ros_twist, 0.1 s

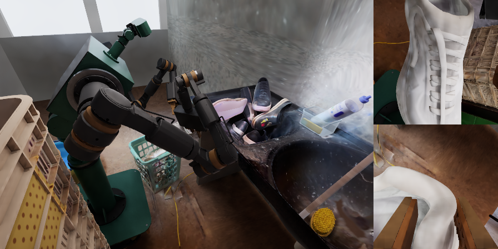R 363 -195 -21, 29 1 -96, 54 -83 15, 21. L 311 -54 20, -22 -77 -60, -45 -47 76, 72. Camera 65 -802 499, 31 76 -57, 93 -38 0

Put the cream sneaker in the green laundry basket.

right_twist: {linear: {x: -0.007, y: -0.006, z: -0.007}, angular: {x: 0.00, y: 0.00, z: 0.00}}
right_gripper: {position: 0.000}
left_twist: {linear: {x: 0.000, y: 0.000, z: 0.000}, angular: {x: 0.00, y: 0.00, z: 0.00}}
left_gripper: {position: 0.072}
